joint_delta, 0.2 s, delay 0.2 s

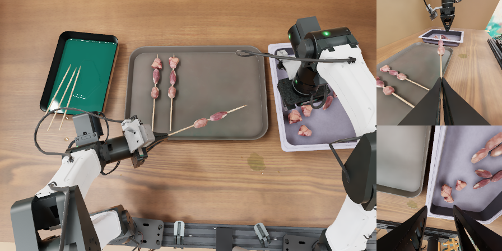R joints 16 116 98 -76 1 -7, 354 -154 112, -8 -3 -100, 38 -93 0, 47. L joints 21 78 22 -17 69 72, 236 171 102, 43 -84 -33, -89 -46 0, 3. Camera 32 53 880, 29 7 -95, 11 -99 -4

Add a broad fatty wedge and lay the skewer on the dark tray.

R463493454544497577501 L500500500500500499497
